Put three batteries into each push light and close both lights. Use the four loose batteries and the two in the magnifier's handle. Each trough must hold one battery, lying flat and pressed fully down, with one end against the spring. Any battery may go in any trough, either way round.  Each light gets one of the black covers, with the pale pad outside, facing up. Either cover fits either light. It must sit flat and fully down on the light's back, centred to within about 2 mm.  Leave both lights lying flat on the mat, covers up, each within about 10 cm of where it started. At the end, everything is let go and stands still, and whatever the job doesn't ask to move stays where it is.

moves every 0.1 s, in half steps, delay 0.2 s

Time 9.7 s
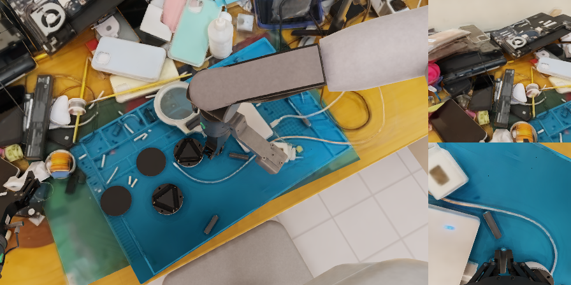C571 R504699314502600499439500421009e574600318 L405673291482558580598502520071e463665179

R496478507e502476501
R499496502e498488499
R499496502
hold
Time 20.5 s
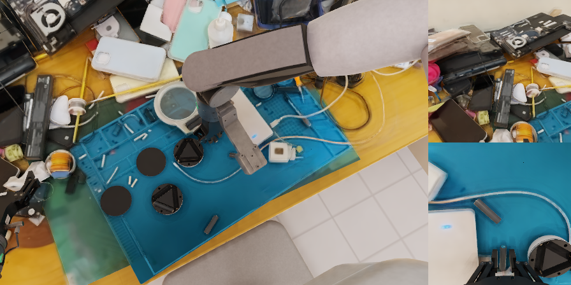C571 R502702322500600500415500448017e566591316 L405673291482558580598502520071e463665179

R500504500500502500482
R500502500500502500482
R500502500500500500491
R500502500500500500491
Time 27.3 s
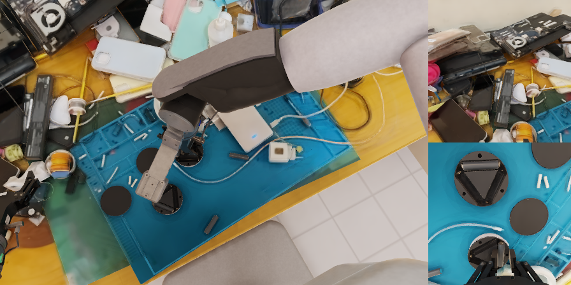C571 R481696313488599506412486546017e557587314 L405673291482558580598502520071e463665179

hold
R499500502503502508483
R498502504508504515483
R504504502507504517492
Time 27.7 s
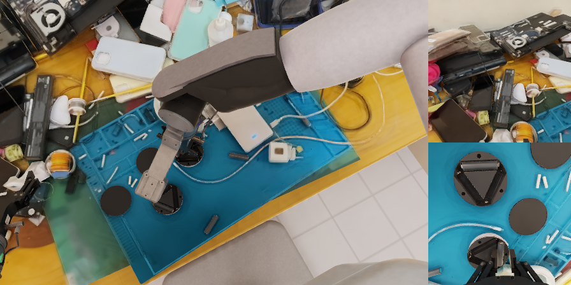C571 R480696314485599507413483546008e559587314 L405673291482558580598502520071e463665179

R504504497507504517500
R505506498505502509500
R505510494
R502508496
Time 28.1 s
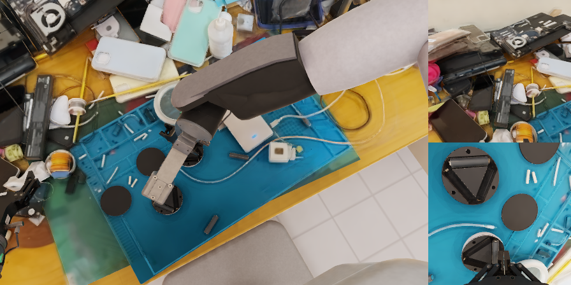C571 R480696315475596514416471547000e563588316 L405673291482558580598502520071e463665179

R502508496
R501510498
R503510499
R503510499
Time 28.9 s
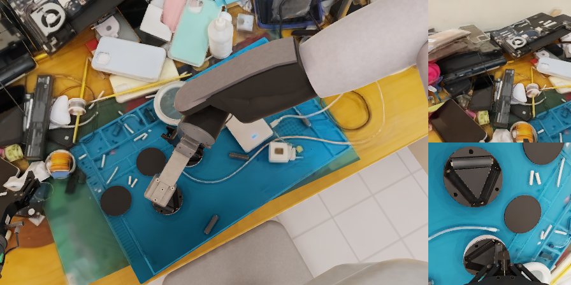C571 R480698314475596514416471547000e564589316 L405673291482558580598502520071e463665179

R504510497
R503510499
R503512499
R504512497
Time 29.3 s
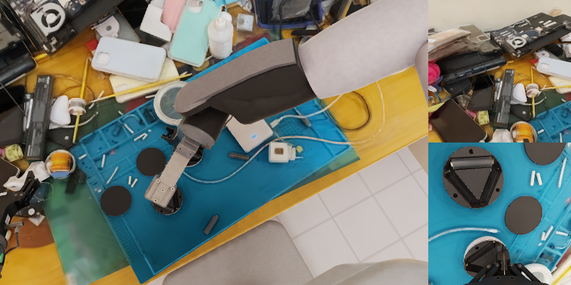C571 R480698314474596514416471547000e563590316 L405673291482558580598502520071e463665179

R500500500500500500500
R500500500
hold
hold
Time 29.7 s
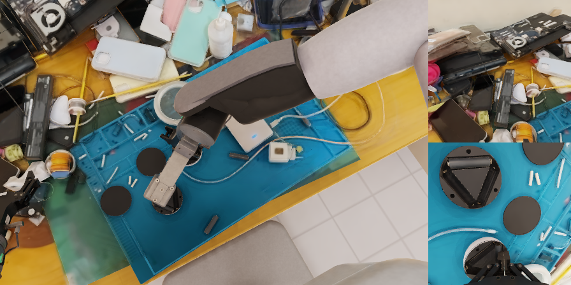C571 R480698315474596514417470546000e563590316 L405673291482558580598502520071e463665179

R503492499493500488500
R504482497487500476500
R498464508486500473540
R499456515488500474540
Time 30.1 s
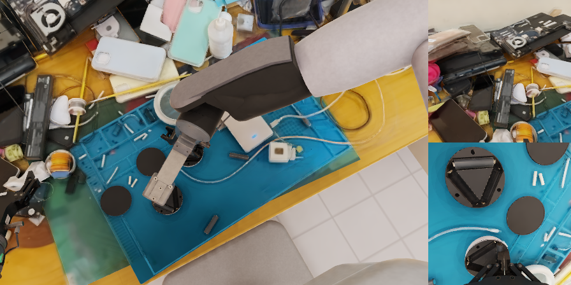C571 R481697314483598509414481548000e560588315 L405673291482558580598502520071e463665179

R497470516495500487540
R494488508499500497521
R498500499500500500509
hold
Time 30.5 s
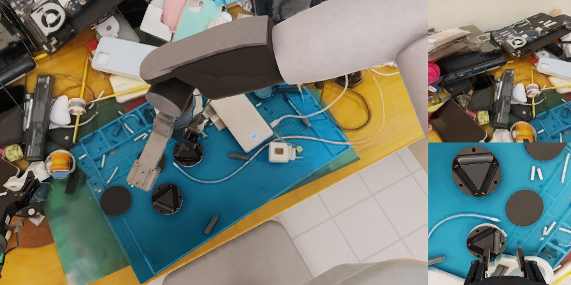C571 R481692316494600503413493548047e555585313 L405673291482558580598502520071e463665179

hold
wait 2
R516502499498496499500e512500503
R557506501498486495500e545498513
R606510501499476493500e583496521
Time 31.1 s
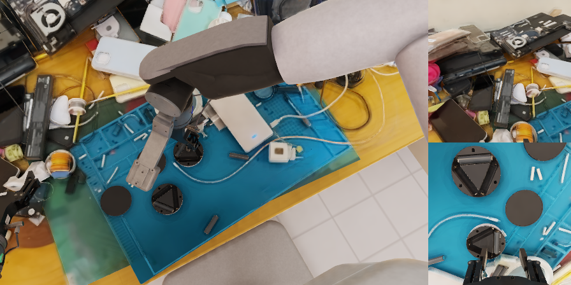C571 R482692315494600503412493547049e558585313 L405673291482558580598502520071e463665179

R636510491497470492500e610494520
R640506477495466493500e618496513
R617500470494470495500e604500506
R575498474496482498500e569500500
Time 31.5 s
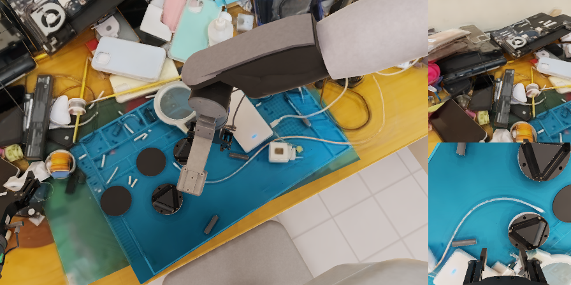C571 R505694314499600501404499527049e572584316 L405673291482558580598502520071e463665179

R530498488498494499500e531500500
R507498499
hold
hold
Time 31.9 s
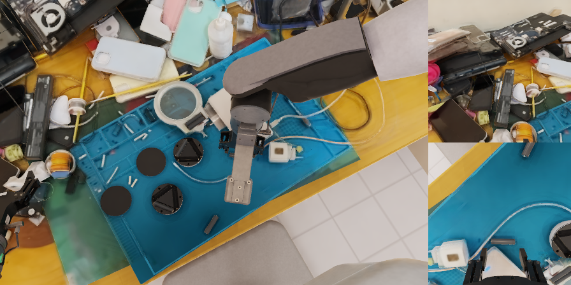C571 R515694311500600499402500519049e582584317 L405673291482558580598502520071e463665179

hold
R500512500
R500524500
R501522498
R503520499
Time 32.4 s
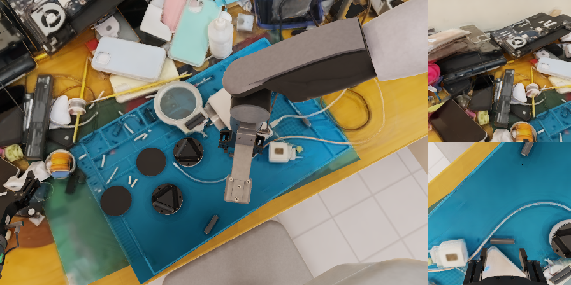C571 R515695311500600500402500519049e582585317 L405673291482558580598502520071e463665179

R500522500
R503524499
R503520499e503524504
R502514501e505522503
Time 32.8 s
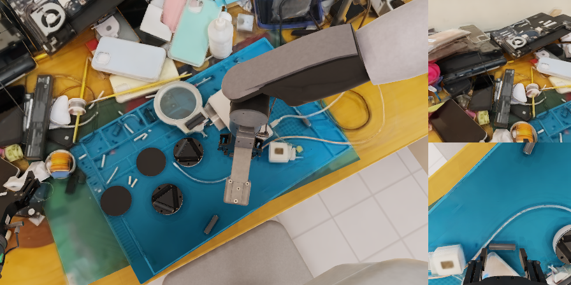C571 R515699311500600499402500519049e581588317 L405673291482558580598502520071e463665179

R499510497
R501506498500500500495
R500502500500500500495
R500500500500500500494
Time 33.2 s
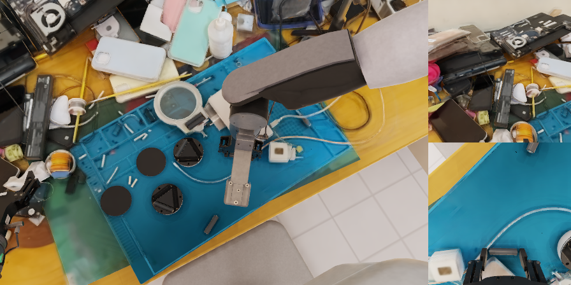C571 R515701311500600499402500519048e581590317 L405673291482558580598502520071e463665179

R500500500500500500494
R500500500500500500494
R500500500500500500494
R500500500500500500495
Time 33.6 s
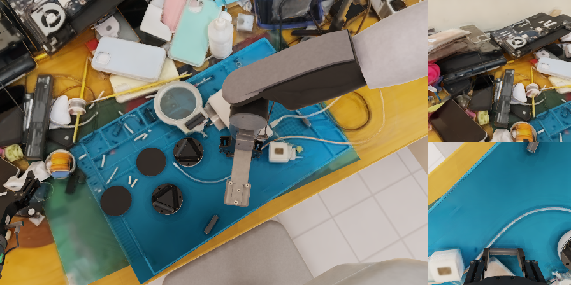C571 R515701311500600499402500519043e581591317 L405673291482558580598502520071e463665179

R500500500500500500495
R500488500500500500507
R500476500
R497454501
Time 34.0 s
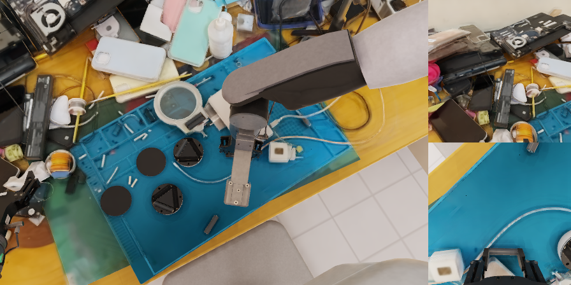C571 R515701311501600499402501519043e582590317 L405673291482558580598502520071e463665179

R497440501
R496456505
R496482505
hold
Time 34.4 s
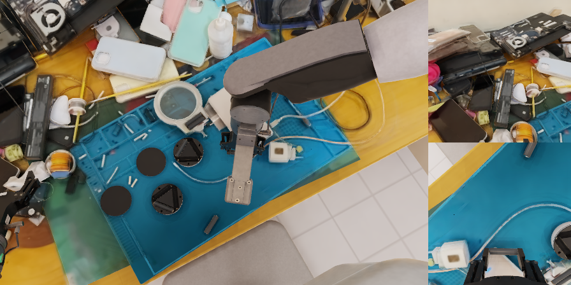C571 R515692311500600499402500519043e584587317 L405673291482558580598502520071e463665179

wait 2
R496500503499498497500e491498500
R482502509499494493500e462494501
R457504519499490488500e423490498
R435502524498484486500e393488492
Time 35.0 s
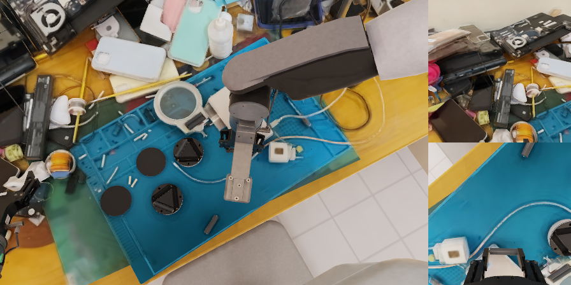C571 R514692311502600498402503517043e579585316 L405673291482558580598502520071e463665179

R416496526500482487500e375486481
R404490520503482488500e373488469
R403484511504482491500e382492463
R414482503503484495500e407496463
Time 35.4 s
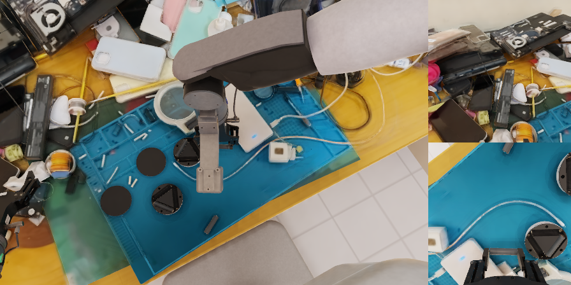C571 R499692315512599497401512506043e560583314 L405673291482558580598502520071e463665179

R444486501503488499500e442496474
R474494503e475498488
R495500502
hold
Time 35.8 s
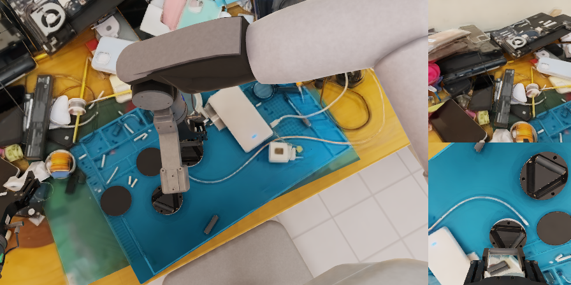C571 R487689315514599500401514498043e546582309 L405673291482558580598502520071e463665179

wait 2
R500504491
R501508480
R503510475
R502508477
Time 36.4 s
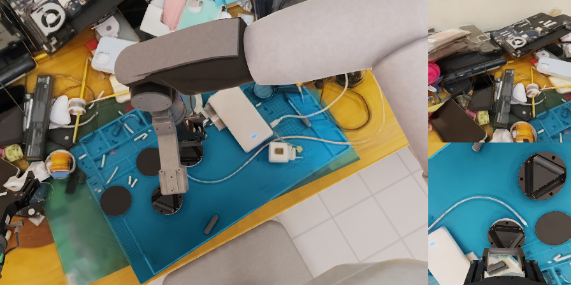C571 R487690313514599500401514498043e546582308 L405673291482558580598502520071e463665179

R501506480
R499502488e503512504
R500506491e504516506
R501514489
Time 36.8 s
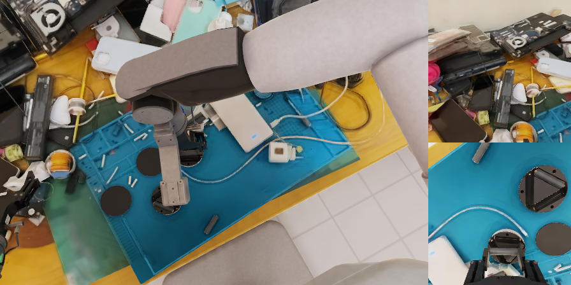C571 R488691310514599501401514498043e545583308 L405673291482558580598502520071e463665179

R501516489
R499512493
R500512496
R501512498
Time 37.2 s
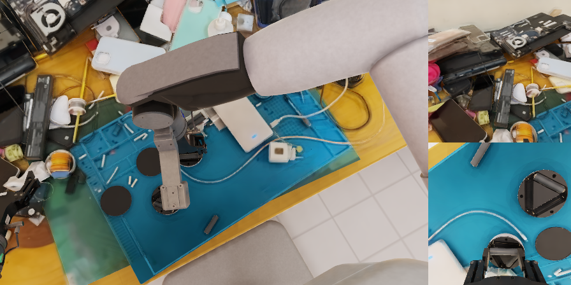C571 R488693308514599500401514498043e546585309 L405673291482558580598502520071e463665179

R500512500
R498510499
R500508500
R497504501
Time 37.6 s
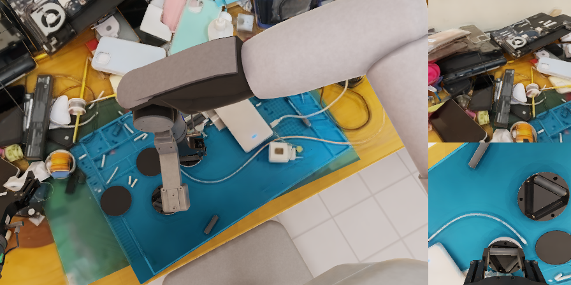C571 R487695308514599500401514498043e545586309 L405673291482558580598502520071e463665179

R496502500
R494502499e499514502
R496504498500502509500e522508513
R499506497499502520500
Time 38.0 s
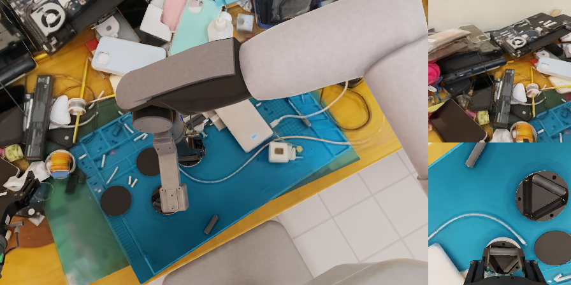C571 R487696308514599500401514497043e546586309 L405673291482558580598502520071e463665179

R505506498498500523500
R504502500498500517500
R503500499499502506514
R500498500499500502506
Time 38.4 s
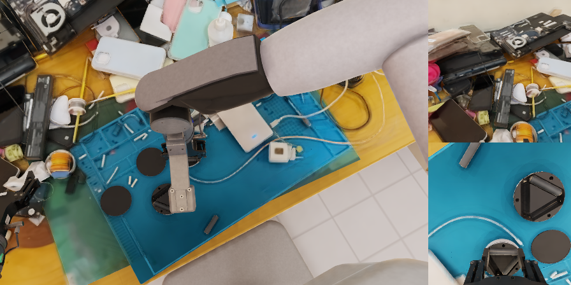C571 R486697308501600500400501498043e552587312 L405673291482558580598502520071e463665179

R500500500
hold
hold
hold
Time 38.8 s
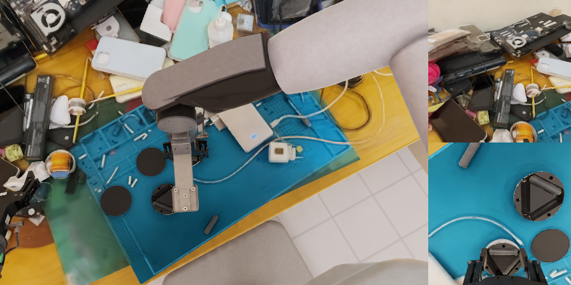C571 R487697308500600499400500498049e554587313 L405673291482558580598502520071e463665179

hold
R504496493485500499500
R506492487467500499500
R504494497478502500500
R500500504496504500500
hold
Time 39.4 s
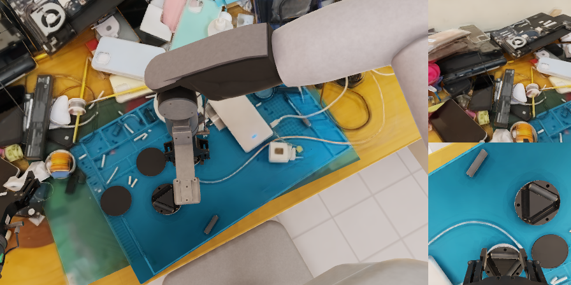C571 R487696307500599485400500498049e555588313 L405673291482558580598502520071e463665179

hold
hold
R499500497487500500460
R497500496476502499460
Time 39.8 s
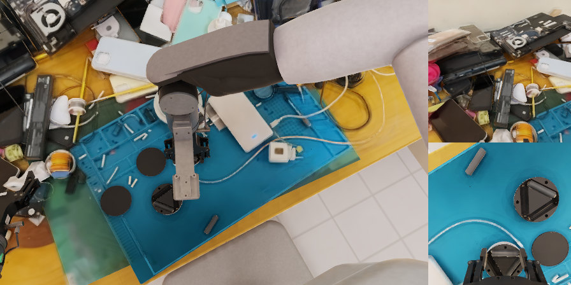C571 R487696307500599486400500499049e556590314 L405673291482558580598502520071e463665179

R496500505471506499472
R496500505471506499491
R497506505485504499500
R498510504e487496496
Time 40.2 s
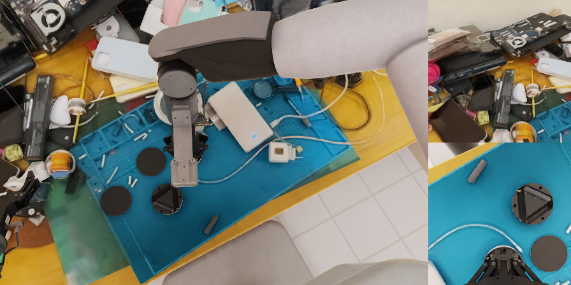C571 R487695306501594467400501500009e555593314 L405673291482558580598502520071e463665179

R499506497e487486496
R502504505
R500504504
R501506503
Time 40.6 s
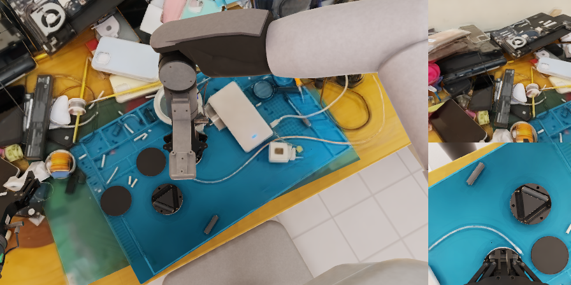C571 R487696306501594465400501501008e553595313 L405673291482558580598502520071e463665179

R501506503
R502508501
R502508501
R502508501
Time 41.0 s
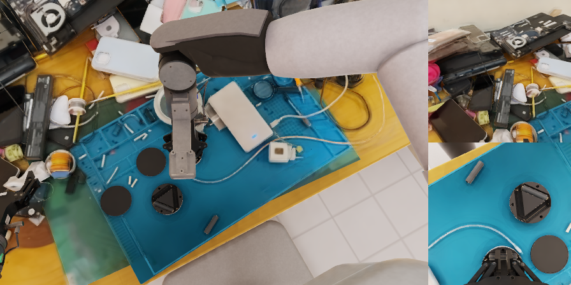C571 R486697306500594465400500501008e553595313 L405673291482558580598502520071e463665179

R502508501
R502508501
R502508501
R502510501
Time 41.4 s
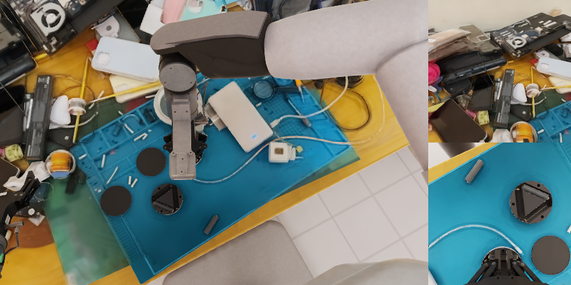C571 R486698306500594465400500501008e553596313 L405673291482558580598502520071e463665179

R502510501
R500500500
hold
hold
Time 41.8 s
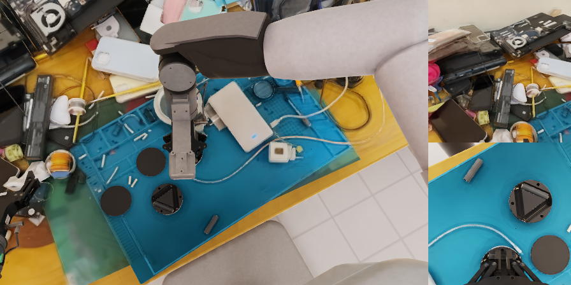C571 R486698306500594465400500501007e553595313 L405673291482558580598502520071e463665179

hold
R499490502515500501500
R501480503531500500500
R501464507538498501540
R501454516539498501540
R500468513524498501534
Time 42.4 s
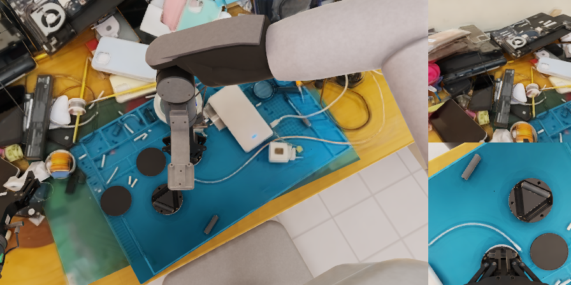C571 R486695307500598482400501502018e553589313 L405673291482558580598502520071e463665179

R500486504507498499514
R501498503502500501505
Re505506503
hold
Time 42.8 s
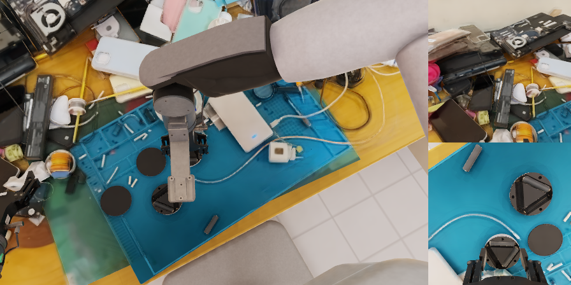C571 R486691308500600492400500501051e554583312 L405673291482558580598502520071e463665179

hold
hold
hold
R496502507502496501500e500504500
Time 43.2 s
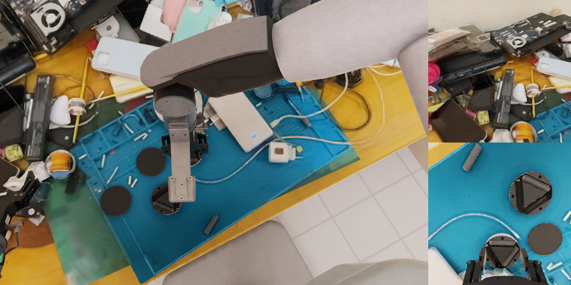C571 R486691308500600493400500501052e554583312 L405673291482558580598502520071e463665179

R491504522504484506500e502506501
R488504539506468510500e504506502
R492504552509458509500e507508504
R501506558508452506500e507510504
R512508557507450504500e509510504
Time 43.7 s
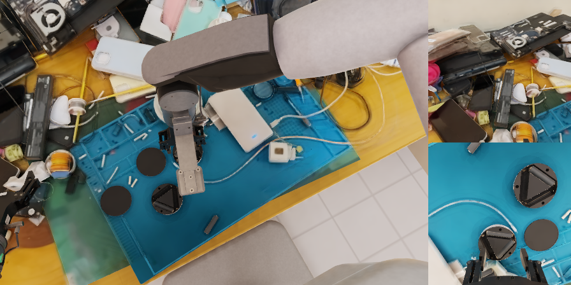C571 R484692315495600497402495479052e555584313 L405673291482558580598502520071e463665179

R527510553506452496500e509510504
R538508545504458491500e509510504
R536506535502468492500e507508504
R526504524501480494500e505504503
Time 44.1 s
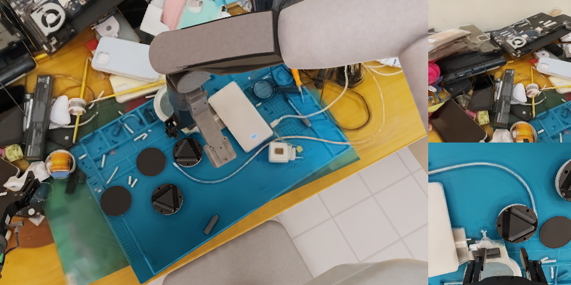C571 R489693326498600499416498446052e556585313 L405673291482558580598502520071e463665179

R513502511502492496500e502502501
R503502504
hold
hold
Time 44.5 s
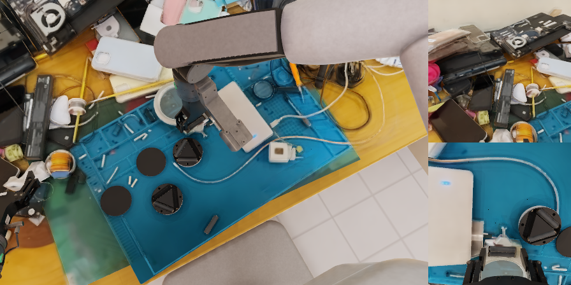C571 R492694329501600500421500439052e557586314 L405673291482558580598502520071e463665179

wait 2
R500502500
R500504500500502500500
R500506500
R500508500e509518504
R500508500e509518504
R500506496497502501500
